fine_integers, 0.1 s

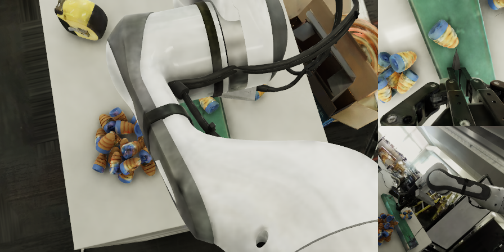R 733 101 35, -2 0 -100, 21 98 -1, 13. Camera 462 148 700, 26 -2 -97, -8 -100 0
73320,10111,3498,-3354,-31032,62,1290

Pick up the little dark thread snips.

73035,10170,3507,-3454,-31184,74,242
